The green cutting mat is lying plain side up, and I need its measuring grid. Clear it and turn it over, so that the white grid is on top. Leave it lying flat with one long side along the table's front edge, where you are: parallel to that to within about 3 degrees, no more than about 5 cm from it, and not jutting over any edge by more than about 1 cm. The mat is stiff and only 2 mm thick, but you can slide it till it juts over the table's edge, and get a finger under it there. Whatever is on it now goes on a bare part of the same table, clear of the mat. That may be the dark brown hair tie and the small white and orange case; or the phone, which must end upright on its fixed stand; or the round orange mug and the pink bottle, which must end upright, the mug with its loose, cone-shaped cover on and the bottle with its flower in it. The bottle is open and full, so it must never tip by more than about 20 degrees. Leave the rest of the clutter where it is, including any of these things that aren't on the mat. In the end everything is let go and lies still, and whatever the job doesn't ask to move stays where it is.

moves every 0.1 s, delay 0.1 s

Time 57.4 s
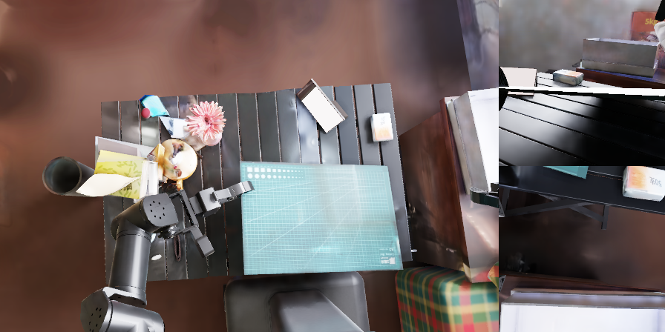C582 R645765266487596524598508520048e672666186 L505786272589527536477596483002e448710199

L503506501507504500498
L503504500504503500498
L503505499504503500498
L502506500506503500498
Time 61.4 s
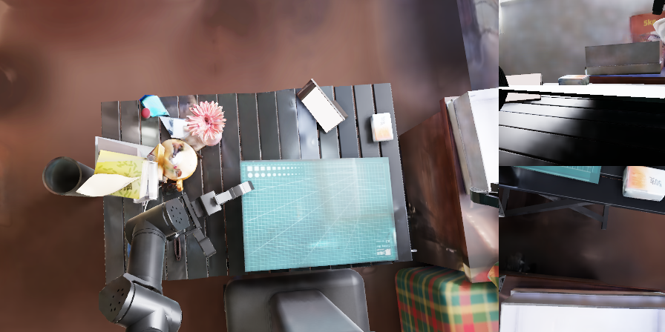C582 R645765266487596524598508520048e672666186 L506793273589519541480598499002e456712205

hold
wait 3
L498504500498499502514
L498508500497499503506
L499513499495499505511
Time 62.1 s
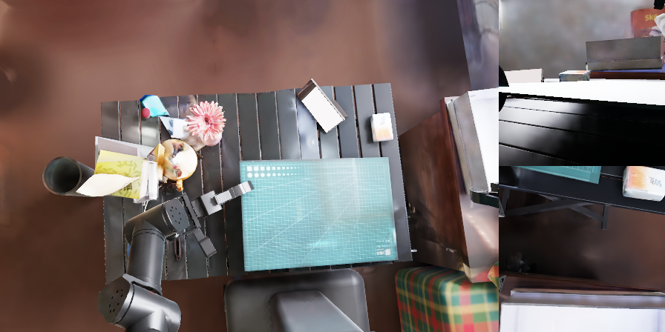C582 R645765266487596524598508520048e672666186 L505794273588522541478597497006e455712204

L499519499492499509507
L500518499492499508517
L500518499492499508513
L496513500494500506512
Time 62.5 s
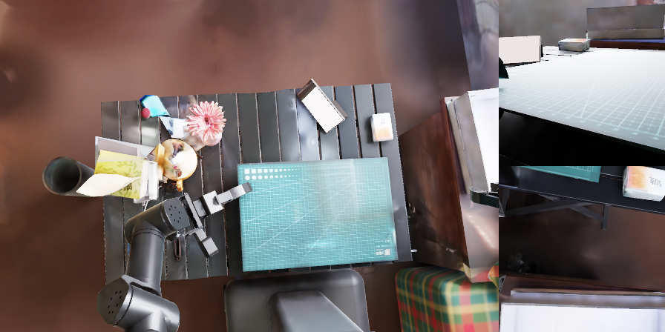C582 R645765266487596524598508520048e672666186 L504803272584537539465593486020e455712204

L492504501498500502506
L483503500
L478502496
L478496494
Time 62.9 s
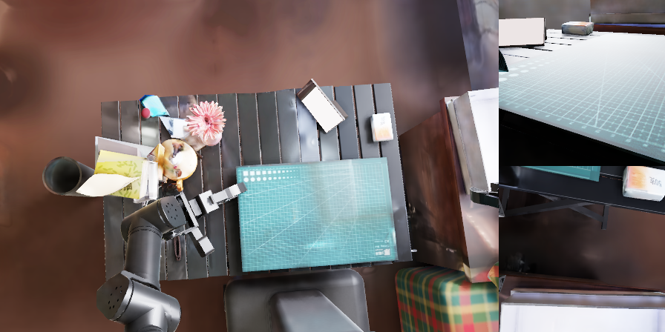C582 R645765266487596524598508520048e672666186 L499805272582541539463591483029e454711206

L480490492
L487478484499501500508
L493468480499500500508
L496472480500501500508
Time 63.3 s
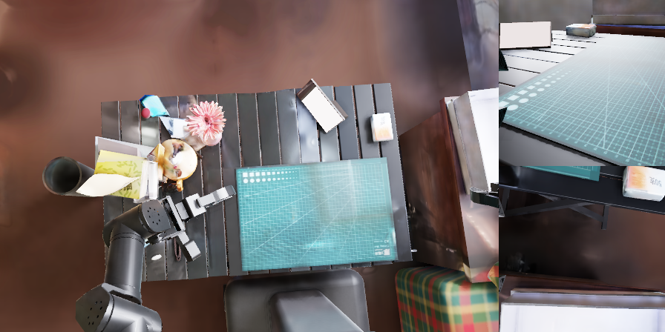C582 R645765266487596524598508520048e672666186 L491798268582543539461590482033e446708199

L499480484500501500505
L501490492
L500497496
hold
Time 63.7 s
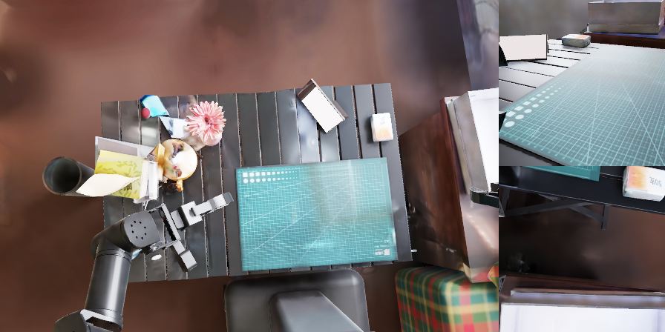C582 R645765266487596524598508520048e672666186 L490791264582543538461590482039e438706188

hold
hold
hold
hold
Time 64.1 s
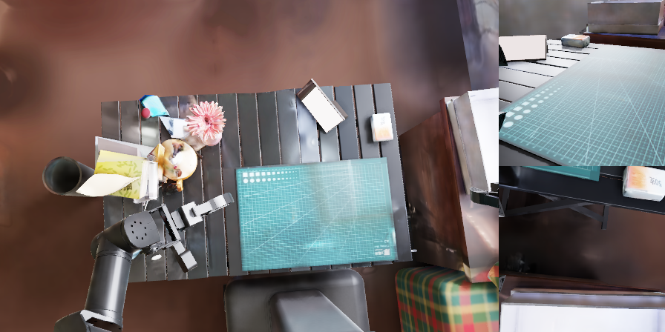C582 R645765266487596524598508520048e672666186 L490791263582543538461590482039e438706188

hold
hold
hold
hold
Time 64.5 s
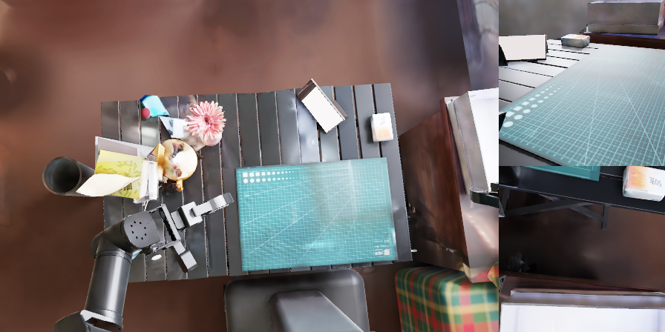C582 R645765266487596524598508520048e672666186 L490791263582543538461590482039e438706188

hold
hold
hold
hold
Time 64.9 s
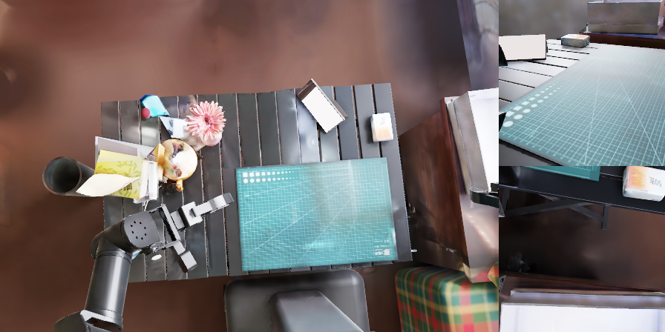C582 R645765266487596524598508520048e672666186 L490791263582543538461590482039e438706188

done
